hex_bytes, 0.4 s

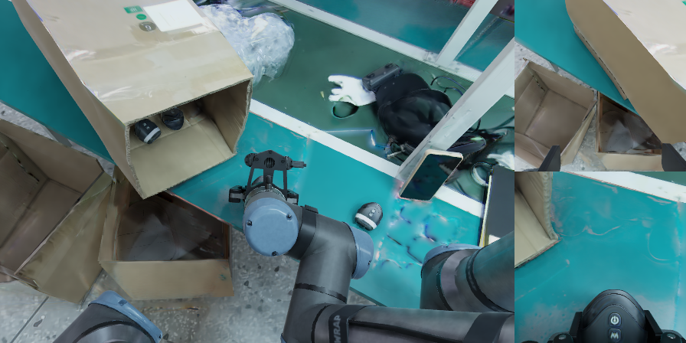R 43 707 324, 2 83 56, 100 2 -6, 55. L -392 323 269, -6 87 48, 100 3 8, 88. Camera 756, 4 88 46, 100 -4 0

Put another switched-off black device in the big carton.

98145192BB7CAB75E9D29800800800800800800000
